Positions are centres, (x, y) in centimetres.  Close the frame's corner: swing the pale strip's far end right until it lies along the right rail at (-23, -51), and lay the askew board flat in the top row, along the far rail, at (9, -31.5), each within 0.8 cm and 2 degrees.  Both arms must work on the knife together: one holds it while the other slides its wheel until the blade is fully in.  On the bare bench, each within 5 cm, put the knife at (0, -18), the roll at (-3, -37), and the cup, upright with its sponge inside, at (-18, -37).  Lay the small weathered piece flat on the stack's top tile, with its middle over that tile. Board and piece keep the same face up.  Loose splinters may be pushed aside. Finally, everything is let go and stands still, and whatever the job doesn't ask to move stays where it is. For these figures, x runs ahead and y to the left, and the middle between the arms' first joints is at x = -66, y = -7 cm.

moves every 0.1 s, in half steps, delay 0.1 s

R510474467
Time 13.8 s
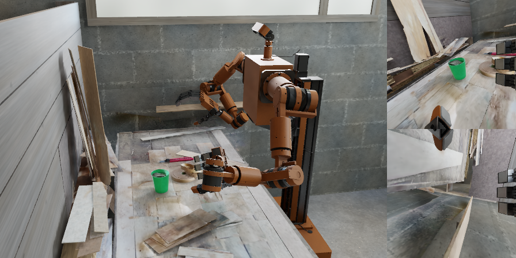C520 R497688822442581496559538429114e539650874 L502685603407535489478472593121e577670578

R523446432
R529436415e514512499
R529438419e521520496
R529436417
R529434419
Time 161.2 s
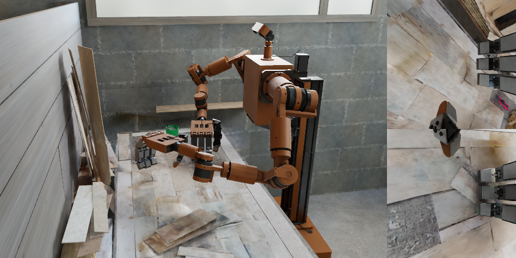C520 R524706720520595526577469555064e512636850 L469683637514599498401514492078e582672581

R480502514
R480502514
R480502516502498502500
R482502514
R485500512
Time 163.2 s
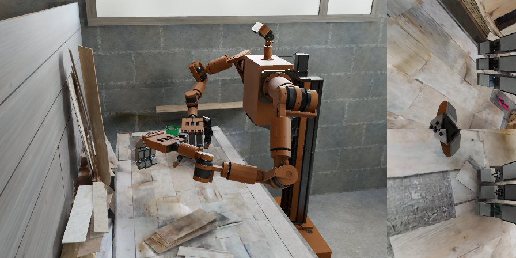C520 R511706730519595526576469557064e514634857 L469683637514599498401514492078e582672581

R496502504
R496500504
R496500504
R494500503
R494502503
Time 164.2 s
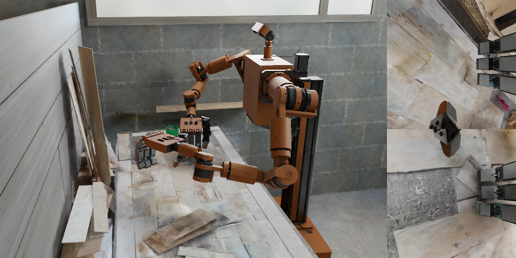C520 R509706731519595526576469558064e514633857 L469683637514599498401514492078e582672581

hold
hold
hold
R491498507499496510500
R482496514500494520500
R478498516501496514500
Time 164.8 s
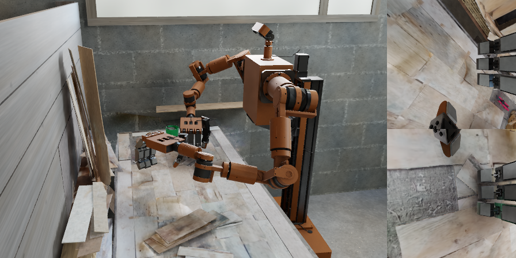C520 R508706732514595527576473559064e515633858 L469683637514599498401514492078e582672581

R478500514
R483500512
R485500510
R485502510
R485500508
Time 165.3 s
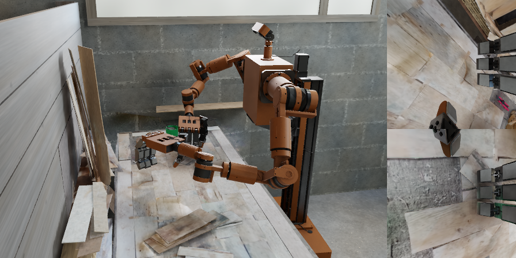C520 R504705736509596527576476560064e515632860 L469683637514599498401514492078e582672581

R487500509
R489500509
R489500507
R489502505
R491502505
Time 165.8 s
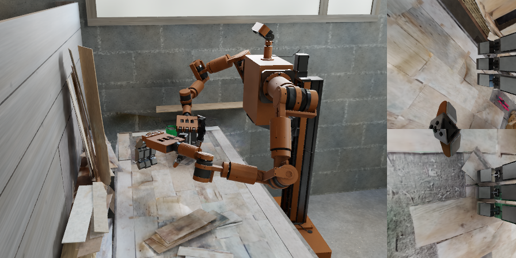C520 R501705738510596527576476560064e516632861 L469683637514599498401514492078e582672581

R491500505
R493500505
R494500503
R494500503
R496502504
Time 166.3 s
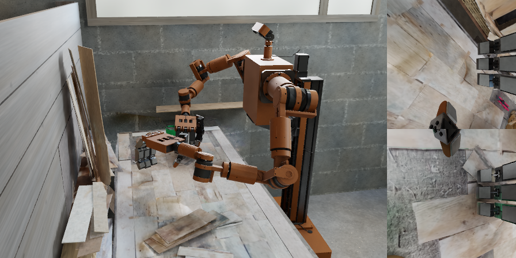C520 R499706739510596527576476560064e516632861 L469683637514599498401514492078e582672581

R496500504
R494500503
R494500503
R496500504
R496500502
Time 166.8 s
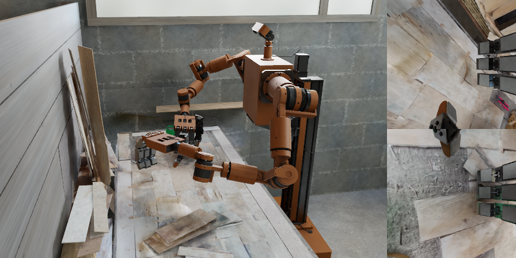C520 R498706739510596527576476560064e516632861 L469683637514599498401514492078e582672581

R496502504
R496502504
R496500502
R496500504
R496500504
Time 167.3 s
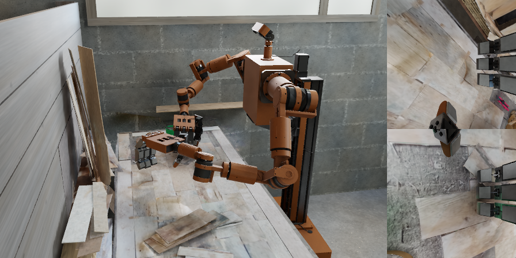C520 R497706740509596527576476560064e516632861 L469683637514599498401514492078e582672581

R496500502
hold
hold
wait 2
R497500506
R497502510
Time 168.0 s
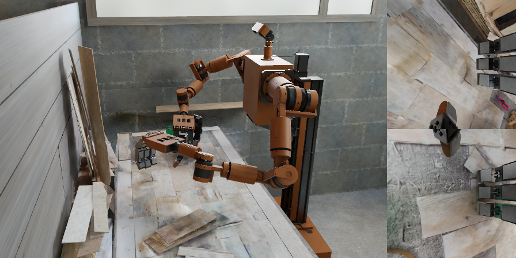C520 R496706741509596527576476560064e516632861 L469683637514599498401514492078e582672581

R499502510
R499500508
R499500510
R501500508
R501500506
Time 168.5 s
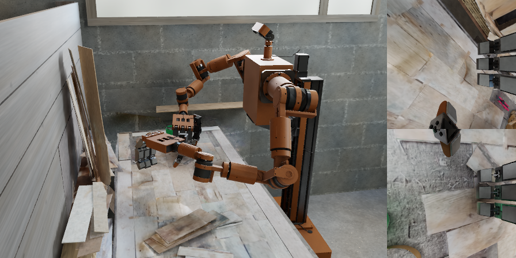C520 R495706743509596527577476560064e517632863 L469683637514599498401514492078e582672581

R500500504
R499500506
R499500506
R500500504
R502500504
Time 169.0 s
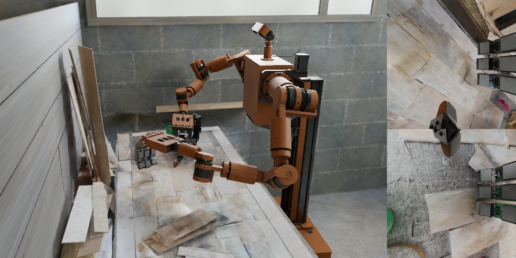C520 R495706744509596527577476560064e517631864 L469683637514599498401514492078e582672581

R502500504
R499500506
R499500506
R502502504
R502502504
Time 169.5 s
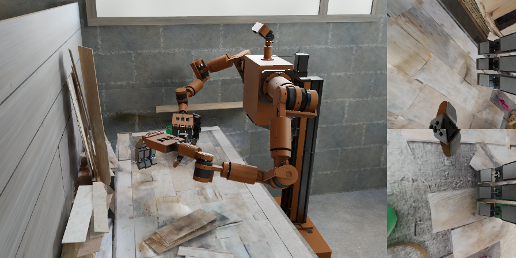C520 R494706746509596527577476559064e518631864 L469683637514599498401514492078e582672581

R499500506
R499500506
hold
hold
hold
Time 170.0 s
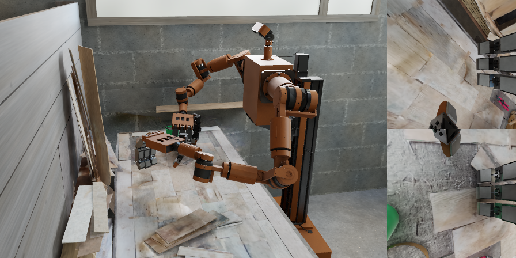C520 R494706746509596527577476560064e518631865 L469683637514599498401514492078e582672581

hold
R502484498
R502468500
R498480500
R496494500
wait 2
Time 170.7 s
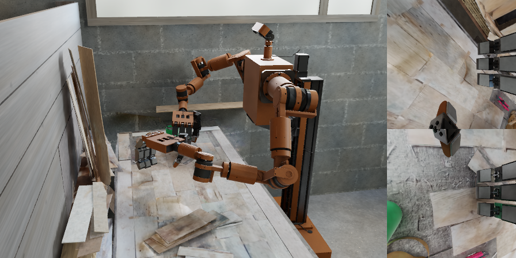C520 R494702747508596527577477560064e518628866 L469683637514599498401514492078e582672581

hold
R504500500500504500500e502500504
R508504499502510502500e507498511
R514506497504516504500e512498517
R522504498503520506500e516498522
R524502504503522506500e518498524
R523500508502518504500e516498522
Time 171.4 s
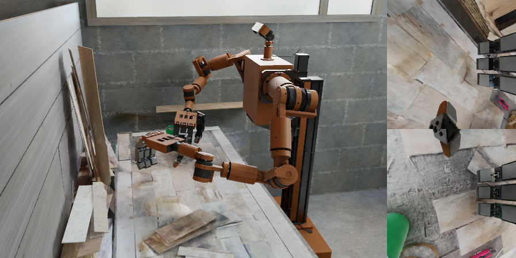C520 R498703746509596528584478549064e520628870 L469683637514599498401514492078e582672581

R515500508502512502500e511498513
R506500503e504498504
hold
hold
hold
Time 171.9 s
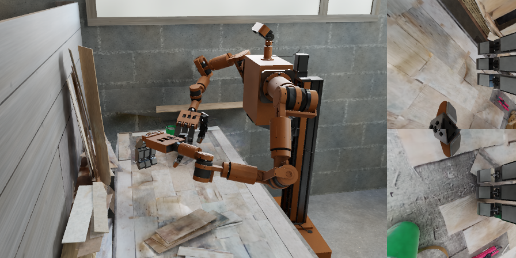C520 R501703747510595528588479542064e522628872 L469683637514599498401514492078e582672581

hold
R502502498500502502500e504504502
R508502497500508504500e506506503
R517504496502516504500e506508503
R522502498504520504500e504506500
R524500503504520504500e506508503
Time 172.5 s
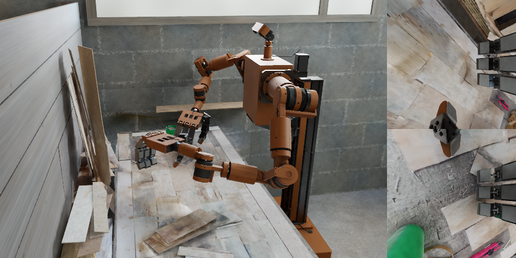C520 R502703747509596528592481535064e523629873 L469683637514599498401514492078e582672581

R521500506504518504500e506508503
R515500508502512502500e504506500
R508500505e502502502
hold
hold
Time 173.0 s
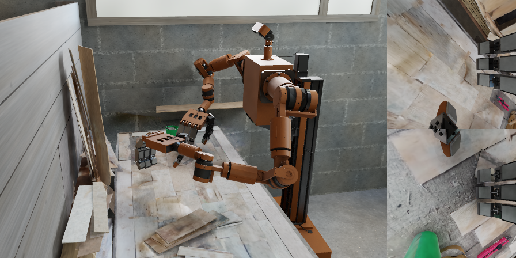C520 R507703748510595529595483524064e524631873 L469683637514599498401514492078e582672581

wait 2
R500508498e502508498
R500526498e510524497
R500530500e512528497
R500516500e506514499
R500506500
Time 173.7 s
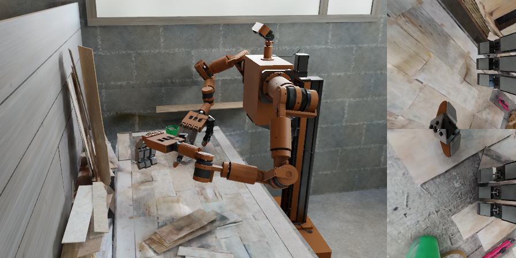C520 R507707748510595529596483524063e526634873 L469683637514599498401514492078e582672581

hold
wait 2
L504512517e503508510
L514544560500506502500e510524539
L528580616500514504500e516540574
L545590666499518506500e524546599
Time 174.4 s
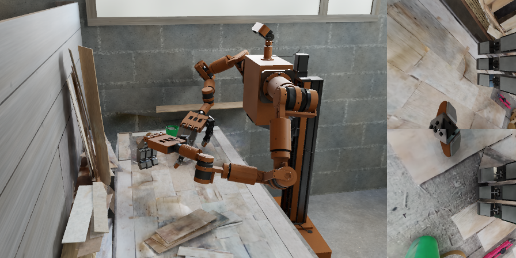C520 R506707748510595529596483524063e526634873 L471689645512599497401512495078e584675587

L560582699499520508500e532544618
L566558710501520510500e533536624
L564528698503518514500e532524616
L552504658505514513500e526512593
L532494596503510506500e514504558
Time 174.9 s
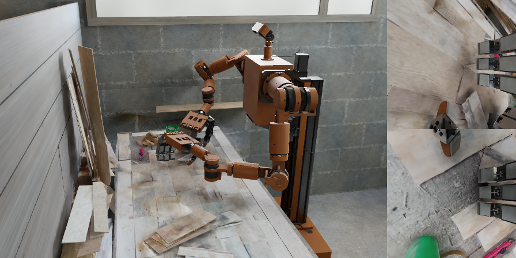C520 R506707748510595529596483524063e526634873 L487705695501600495401501513078e591685614

L512496537e505502525
L501500506
hold
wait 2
L500512500e505500507
L498536500e508502515
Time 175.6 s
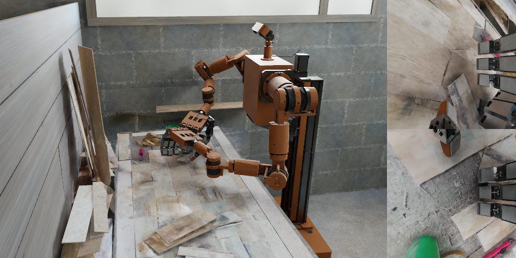C520 R506707748510595529596483524063e526634873 L489704703498600496401499515078e593685621

L500540500e508502515
L504518500e507500507
hold
L494520495
L494520495
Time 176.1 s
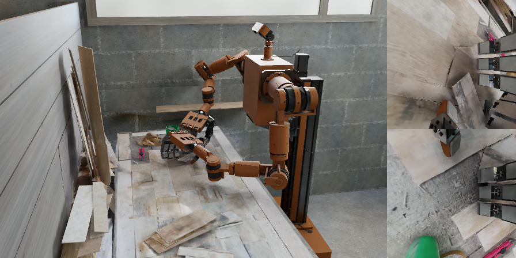C520 R506707748510595529596483524063e526634873 L489708703499600497401499516077e594685623

hold
hold
hold
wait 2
L498502498500498502482
L500502498500498502482
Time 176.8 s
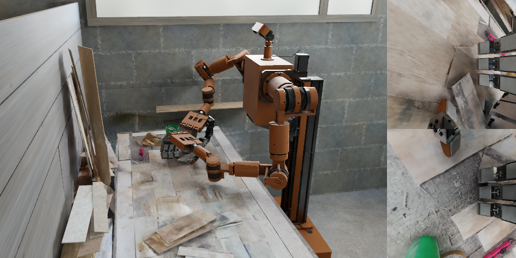C520 R506707748510595529596483524063e526634873 L489709704499600498401499515067e594685624

hold
hold
hold
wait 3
L498502500498500500482
L498502500498500500482
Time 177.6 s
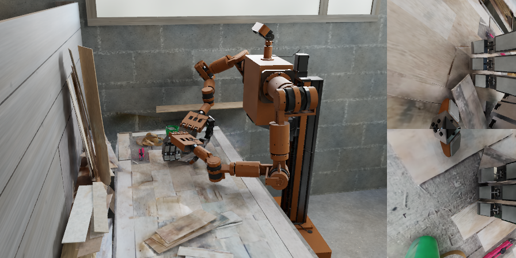C520 R506707748510595529596483524063e526634873 L489709703498600497401499515050e594685624

hold
hold
hold
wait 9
R500488502
R500476502
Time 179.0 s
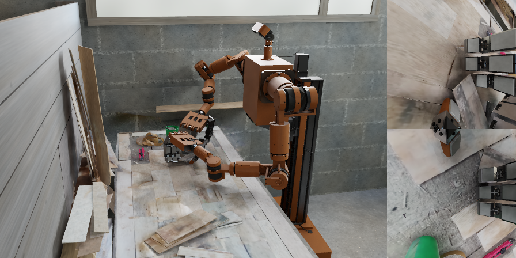C520 R506707748510595529595483524064e526634873 L489710703499600497401499515041e594685624

R498474502
R498474500
R498476500
R498484500
R492472501 L500480498
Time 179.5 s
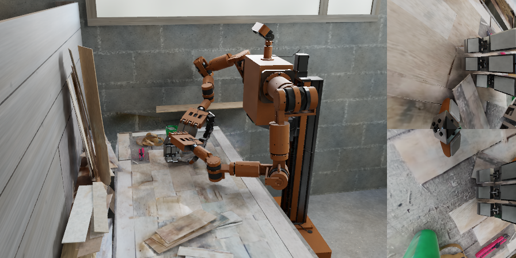C520 R507701748510595529595483524064e523627873 L489710703499600497401499515041e594685623

R488456503 L500460498
R488450503 L498456498
R488450503 L498454500
R494470501 L498474500
R498492500 L498494500
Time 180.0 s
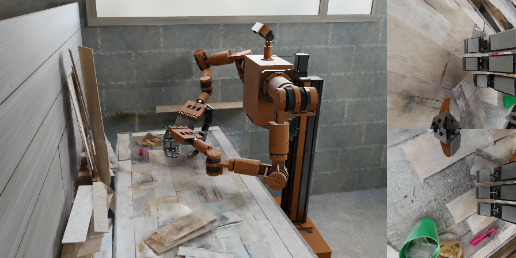C520 R504690748510595529595483525064e520618874 L489700703499600497401499514041e593685620

hold
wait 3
L495506475500496496500e505500490
L481522410501482488500e518500466
L466534329502464480500e533500435
L460532269503452476500e543494412
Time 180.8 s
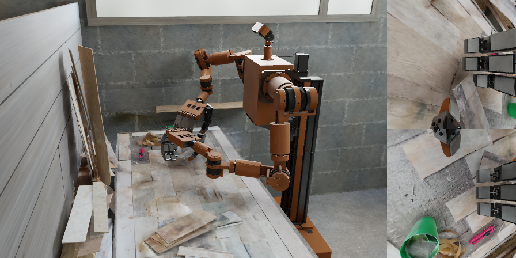C520 R504690748510595529595483525064e520617874 L486703690505600497400505505041e595685614

L467512239502450478500e547484398
L478482250501454486500e545476398
L487458283501460494500e540472406
L493450334500470500500e532472425
L496460403500482502500e519480454
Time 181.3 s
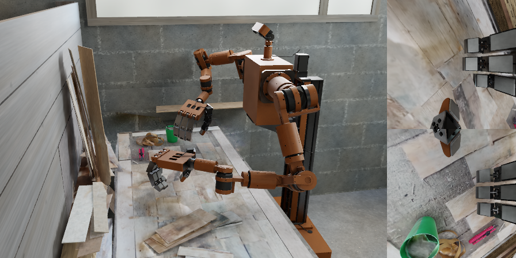C520 R504690748510595529595483525064e520617874 L479700629518598506408519465041e604680591

L500484464500494500500e508492481
L501498494
hold
hold
hold
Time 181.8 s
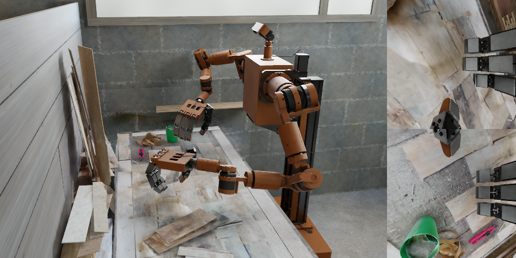C520 R504690748510595529595483525064e520617874 L479696621518598507410519461041e607678586

L500504478500496500500e504500502
L498516419500486500500e512502503
L500530347500476500500e520502502
L514534288500466502500e526502503
L539526261497460506500e530500501
L562514253497458510500e532498499
